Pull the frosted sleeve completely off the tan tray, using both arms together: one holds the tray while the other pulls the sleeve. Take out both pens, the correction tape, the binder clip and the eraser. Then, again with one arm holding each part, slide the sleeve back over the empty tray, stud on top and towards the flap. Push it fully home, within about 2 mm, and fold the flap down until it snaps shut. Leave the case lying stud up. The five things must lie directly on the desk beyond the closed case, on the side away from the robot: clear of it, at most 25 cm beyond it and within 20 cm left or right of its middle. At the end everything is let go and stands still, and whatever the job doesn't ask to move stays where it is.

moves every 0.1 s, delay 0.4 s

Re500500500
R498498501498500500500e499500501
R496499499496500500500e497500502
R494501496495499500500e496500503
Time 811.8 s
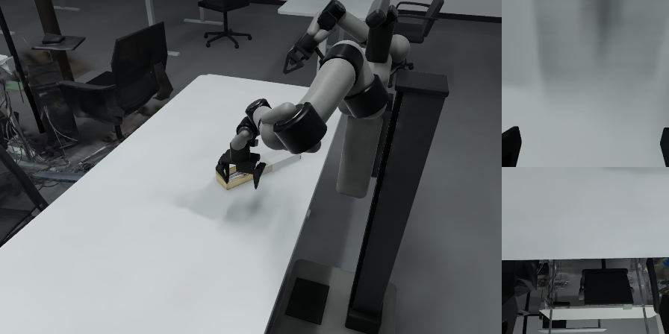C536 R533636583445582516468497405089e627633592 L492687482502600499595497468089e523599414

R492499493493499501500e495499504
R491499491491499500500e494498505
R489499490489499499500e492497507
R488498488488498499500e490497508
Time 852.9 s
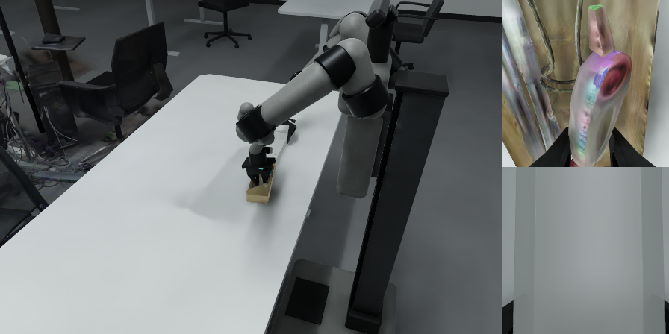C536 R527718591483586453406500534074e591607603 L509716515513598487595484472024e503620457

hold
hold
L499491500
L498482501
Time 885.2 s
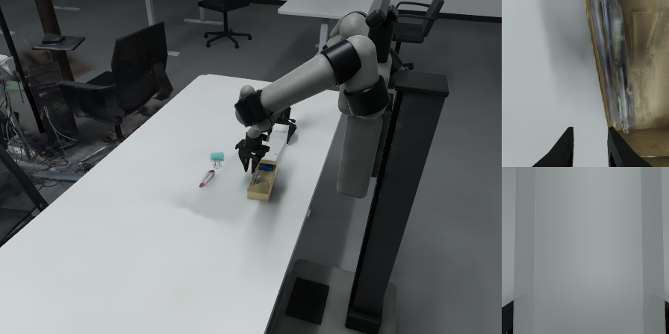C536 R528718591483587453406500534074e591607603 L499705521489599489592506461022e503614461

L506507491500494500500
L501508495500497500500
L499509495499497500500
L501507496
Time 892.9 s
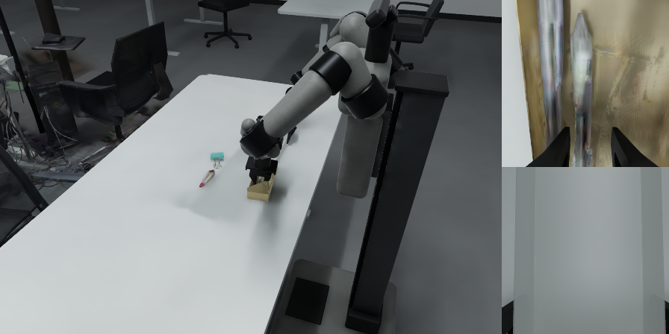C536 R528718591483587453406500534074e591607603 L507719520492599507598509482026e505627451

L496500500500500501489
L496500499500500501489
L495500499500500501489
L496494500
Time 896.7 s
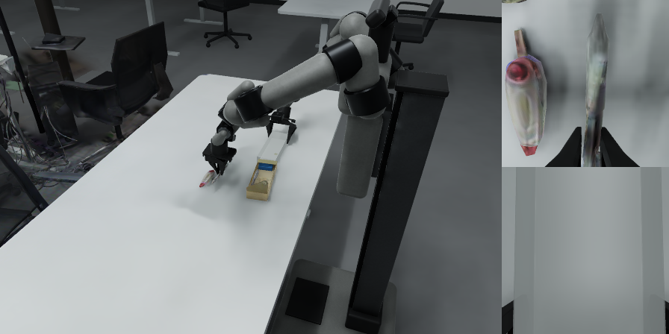C536 R528718591483587453406500534074e591607603 L471712528496600506595505468012e502611464

L506507501500501498511
L506507500
L506507500
L506507500
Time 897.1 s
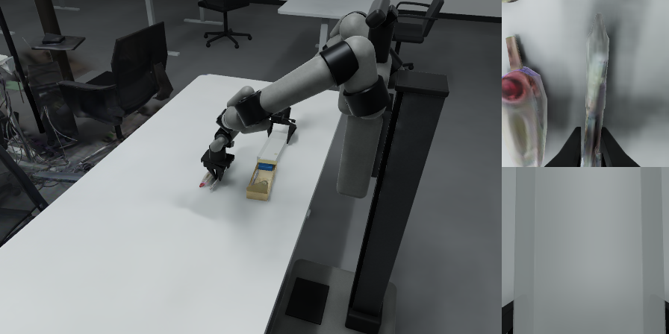C536 R528718591483587453406500534074e591607603 L471718529497600506595504468017e502615466

L506488501
L504469501
L515465501500499499540
L518470497500496502540
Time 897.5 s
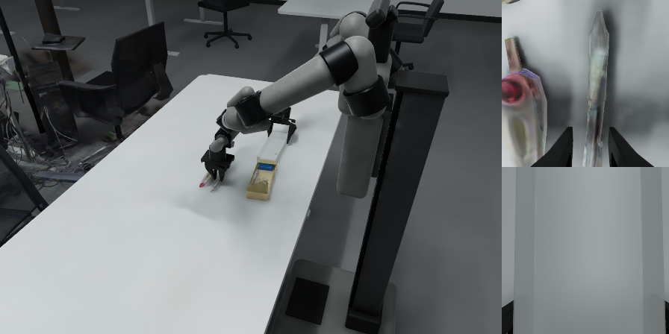C536 R528718591483587453406500534074e591607603 L471718528497600506595504468023e502614466

L524481497501496501540e500495485
L527488498501497500534e500503487
L529493498501495499522
L540500496500495497509
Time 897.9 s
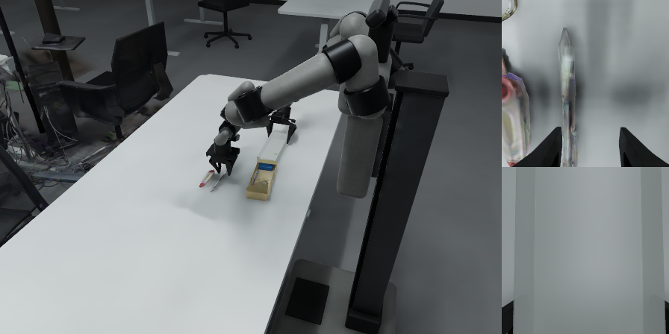C536 R528718591483587453406500534074e591607603 L477711529501600506595501467046e502611463

L529502497500497497500
L525501498500497498500
L525501498500496500500
L532503498500498498500
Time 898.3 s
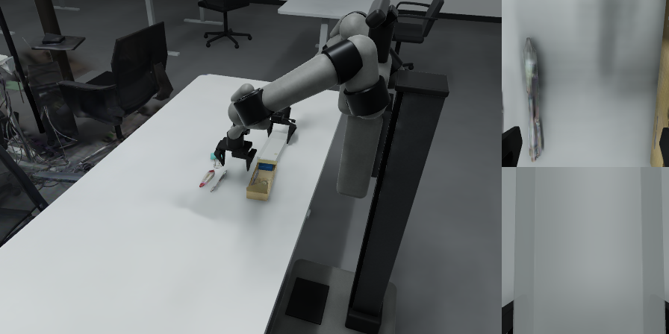C536 R528718591483587453406500534074e591607603 L488705529499600507596503472088e502611459

L526504498500498497500
L517503499
L515504498
L515505498500499498500
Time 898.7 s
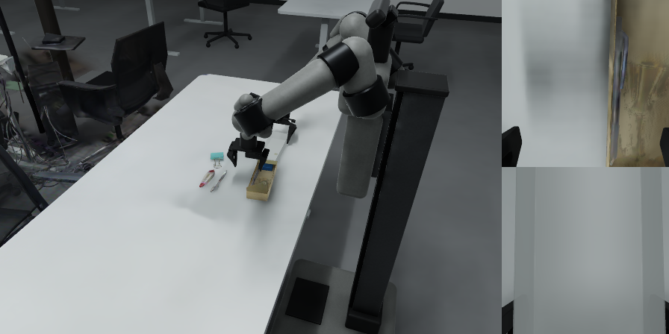C536 R528718591483587453406500534074e591607603 L499706529500600508597502476089e503616457

L512503499
L509502499
L508502499
L507502499500499499500e500497503
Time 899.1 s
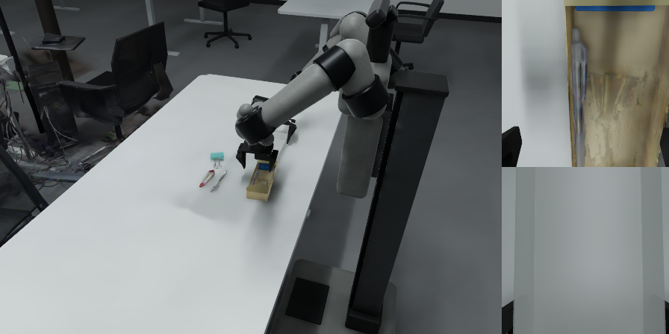C536 R528718591483587453406500534074e591607603 L506707529501600508597501477089e503621456

L507501499e499496503
L505501498
L500498501
L501498501
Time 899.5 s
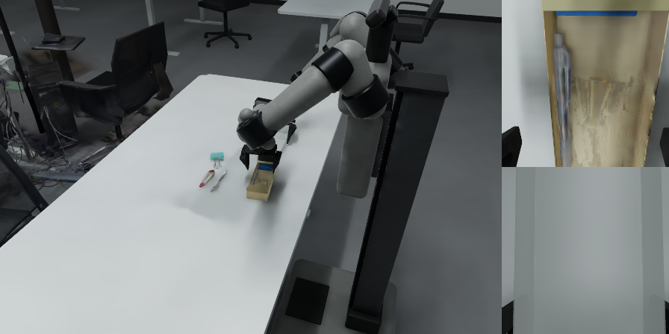C536 R528718591483587453406500534074e591607603 L509708529502600508598500478089e504623456

L502499501
L501499500
L500498500
L500498500
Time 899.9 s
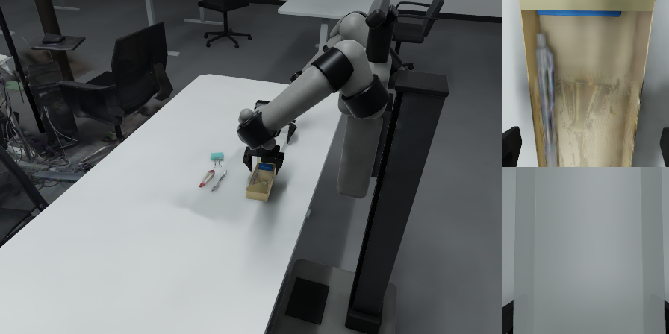C536 R528718591483587453406500534074e591607603 L511710528502600508598499479089e504624456

hold
hold
hold
L498504501
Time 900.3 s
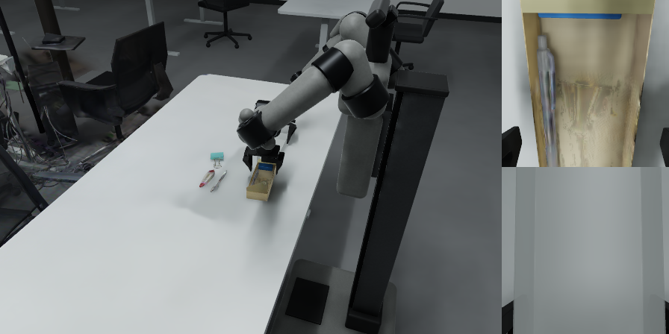C536 R528718591483587453406500534074e591607603 L511709529502600508598500479089e504624456

L496509502
L496513502
L499514501
L502512501
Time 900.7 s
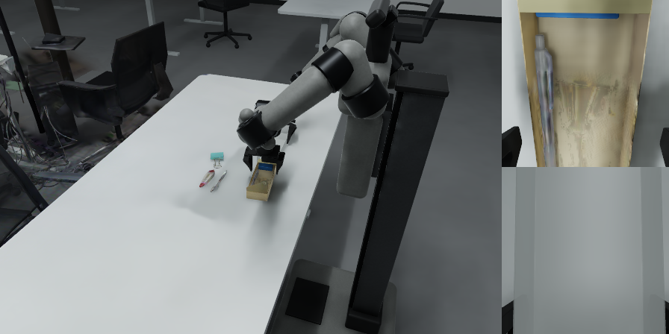C536 R528718591483587453406500534074e591607603 L511709529502600508598499479089e504624456

L504509501
L504508500
L503508500
L503509500
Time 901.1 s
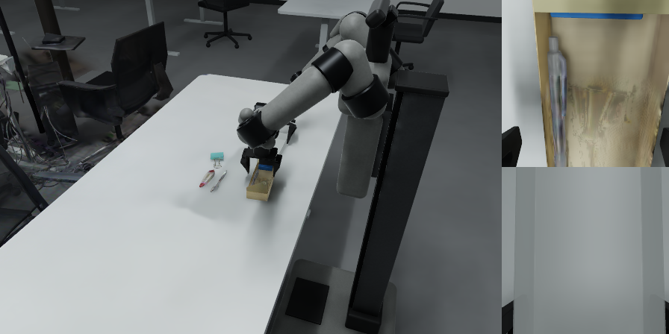C536 R528718591483587453406500534074e591607603 L509713529500600508598501479089e504624458

L504509500
L504509500
L504509500
L503507500
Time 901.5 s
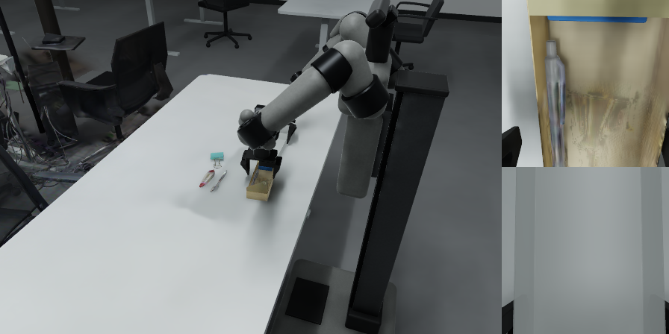C536 R528718591483587453406500534074e591607603 L509715529500600508598501479089e504625458

L503505501500500499474
L503504501500500499474
L503503500500500499485
L503503500500500499493
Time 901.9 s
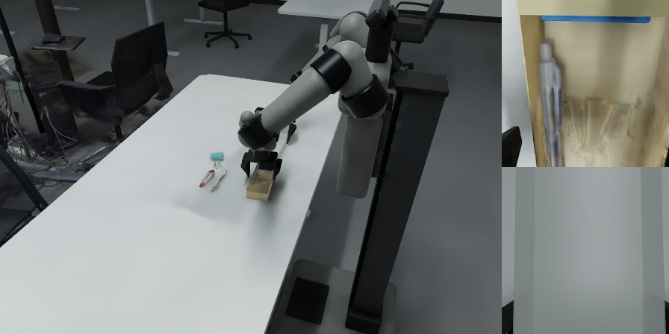C536 R528718591483587453406500534074e591607603 L509717529501600508598501479089e504626458

L503503500500500499493
L503503499500500499493
L503503499
L503502499
